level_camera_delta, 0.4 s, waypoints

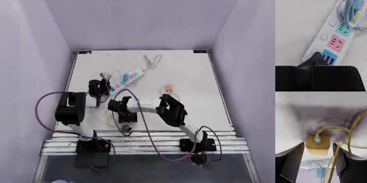R -83 931 403, 1 98 17, -100 2 -6, 62. L -217 897 578, 33 43 84, 93 0 -37, 0. Camera 946, -2 86 51, 100 2 0

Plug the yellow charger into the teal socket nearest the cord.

R500502500500501500501 L500525483487499502500
